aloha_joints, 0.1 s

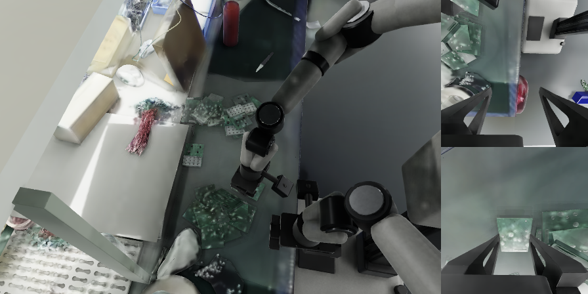R joints -50 18 -74 -80 -40 -13 -68, 417 21 19, -1 1 -100, 33 94 1, 54. L joints -54 74 -75 -141 -6 59 -57, 295 192 140, -3 2 -100, -100 -4 3, 89. Camera 435 379 821, 9 -50 -86, -98 -18 0
[-0.934, 1.286, -1.310, -2.458, -0.100, 1.027, -1.002, 0.99, -0.881, 0.316, -1.296, -1.389, -0.698, -0.218, -1.179, 0.60]

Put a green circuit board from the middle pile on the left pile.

[-0.937, 1.279, -1.305, -2.454, -0.100, 1.029, -1.008, 0.99, -0.879, 0.312, -1.298, -1.385, -0.698, -0.211, -1.182, 0.44]
